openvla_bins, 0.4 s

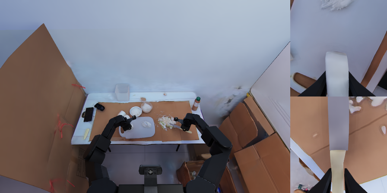R 332 277 1233, 1 66 75, 49 -66 57, 18. L -134 264 1249, 31 49 81, 47 67 -58, 26. Camera 1183, -1 -66 -75

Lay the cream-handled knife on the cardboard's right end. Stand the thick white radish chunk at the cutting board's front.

144 121 133 128 165 170 17 145 133 123 128 150 153 37
